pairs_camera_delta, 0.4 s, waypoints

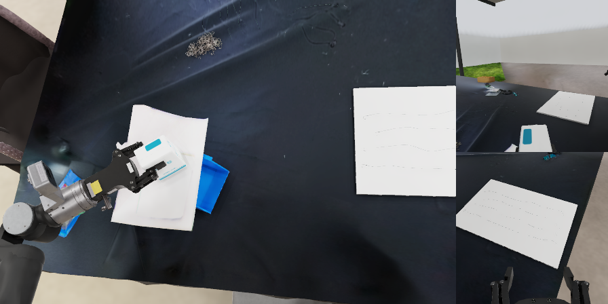R 559 111 604, -16 -52 84, 93 -36 -5, 70. L -142 9 762, 88 -48 4, 46 82 -34, 39. Camera 858, -18 -29 -94

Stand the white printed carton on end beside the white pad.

L: position x=+0 y=-1 z=+1 rotation rx=-0.1 ry=+0.0 rz=-0.3 grip=-39
